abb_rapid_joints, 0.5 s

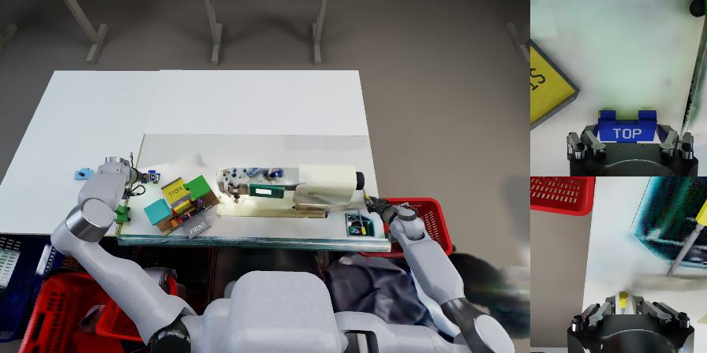R joints -69 10 20 100 -104 30 0, 522 -432 10, 67 14 -73, -21 98 0, 22. L joints 123 47 -34 -63 49 -27 -19, 603 540 12, 38 0 -93, 1 100 0, 78. Camera 59 -20 1171, 43 3 -90, 2 -100 -2
T_ROB_R: MoveAbsJ [-69.2,10.4,19.9,100.0,-104.3,30.0,0.3], vmax, fine, tool0;
T_ROB_R: g_MoveTo 21.5;
T_ROB_L: MoveAbsJ [123.2,46.8,-34.3,-62.9,49.5,-26.5,-18.8], vmax, fine, tool0;
T_ROB_L: g_MoveTo 77.8;

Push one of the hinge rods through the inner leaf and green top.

T_ROB_R: MoveAbsJ [-69.0,9.8,19.2,100.1,-103.7,29.5,0.1], vmax, fine, tool0;
T_ROB_R: g_MoveTo 0.0;
T_ROB_L: MoveAbsJ [120.2,46.8,-33.3,-63.8,50.2,-28.0,-19.3], vmax, fine, tool0;
T_ROB_L: g_MoveTo 36.8;
